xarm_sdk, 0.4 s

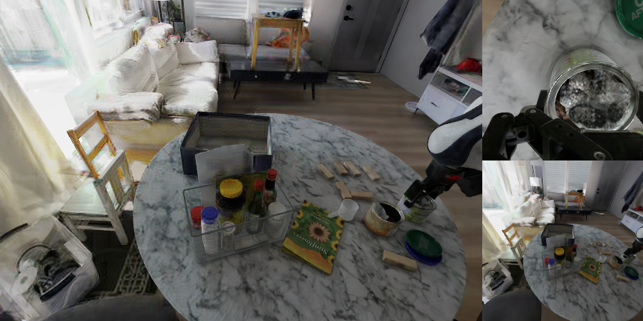R 395 -314 47, 0 -1 -100, 34 94 0, 87. Camera 374 431 566, 59 -51 -62, -62 -78 5
arm.set_servo_cartesian([395.1, -314.3, 47.0, -179.8, 0.4, 159.9])
arm.set_gripper_position(846)

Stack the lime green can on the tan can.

arm.set_servo_cartesian([395.1, -313.8, 45.5, -180.1, -0.5, 159.7])
arm.set_gripper_position(850)
